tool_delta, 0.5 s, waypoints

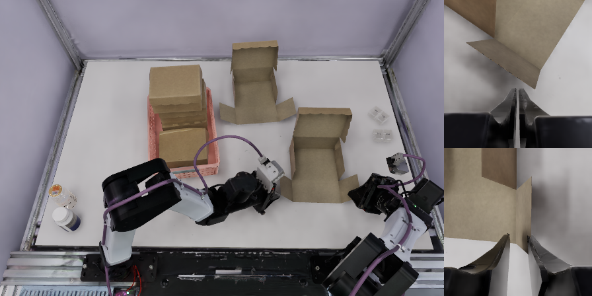R 361 901 371, -25 58 77, 91 40 -1, 19. L 138 921 376, 82 40 42, 52 -19 -83, 2. Camera 956, -2 87 50, 100 2 0

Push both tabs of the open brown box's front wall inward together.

R499475507467503464499 L530520527503502499501
